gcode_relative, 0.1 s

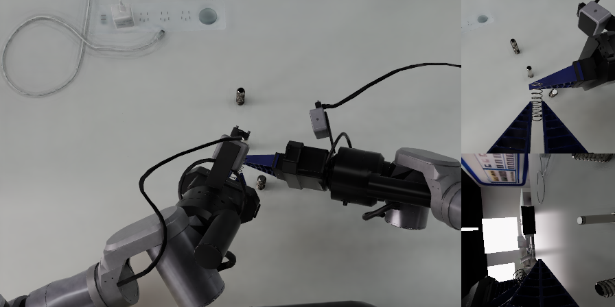R 426 -18 115, 36 91 -21, -5 -21 -98, 0. L 393 -5 137, 59 -32 -74, -47 -88 0, 16. Camera 131 22 1125, 29 -2 -96, -7 -100 0

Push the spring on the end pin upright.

T1 G91 G1 X-1.5 Y0.3 Z4.4 A0.0 B0.0 C0.0 S0.6
T2 G91 G1 X0.0 Y0.0 Z0.0 A0.0 B0.0 C0.0 S12.9
